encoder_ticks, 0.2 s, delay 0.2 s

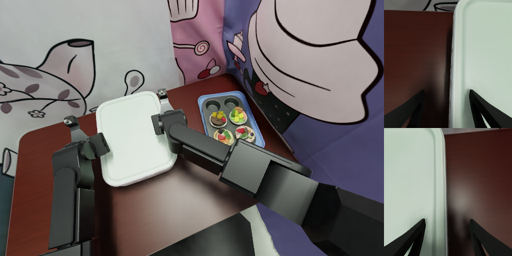R joints -30 -5 65 -71 -30 -43 50, 558 123 93, 54 23 -81, 32 -94 -6, 59. L joints -8 -6 16 101 9 9 -57, 465 364 93, 58 22 -78, 39 -92 3, 59. Torso joints 20. Base. Camera 218 26 628, 50 1 -86, 0 -100 -1
1712,1986,2787,1245,1708,1561,2613,59,1958,1977,2231,3200,2150,2147,1404,59,20,0,0,2048

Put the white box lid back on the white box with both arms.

1672,2006,2828,1160,1712,1488,2708,80,1959,1977,2230,3278,2144,2156,1305,80,20,0,0,2048
